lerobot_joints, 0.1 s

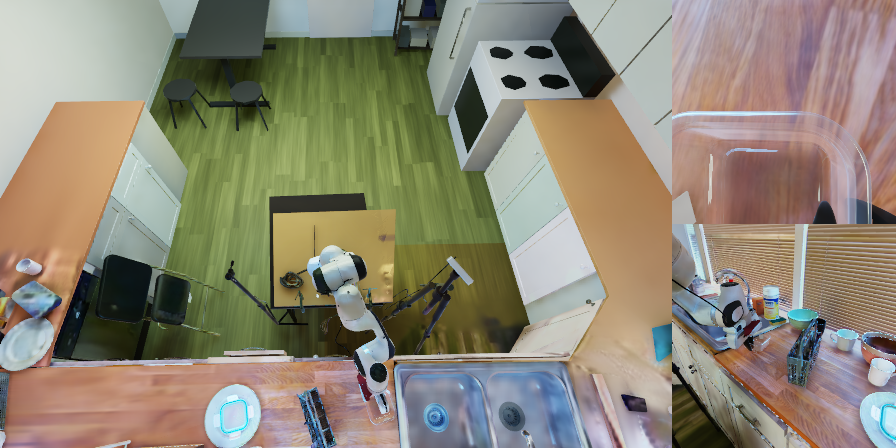R joints 5 12 11 -128 -11 153 144, 577 164 25, 22 6 -97, -94 -24 -22, 9. Camera 576 -22 1701, -48 3 -88, 7 100 0
{"j1.pos": 4.8, "j2.pos": 12.1, "j3.pos": 10.6, "j4.pos": -128.1, "j5.pos": -10.6, "j6.pos": 152.7, "j7.pos": 144.4, "grip.pos": 11}

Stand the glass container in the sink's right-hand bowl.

{"j1.pos": 4.6, "j2.pos": 11.9, "j3.pos": 10.8, "j4.pos": -128.4, "j5.pos": -10.4, "j6.pos": 152.8, "j7.pos": 143.7, "grip.pos": 0}
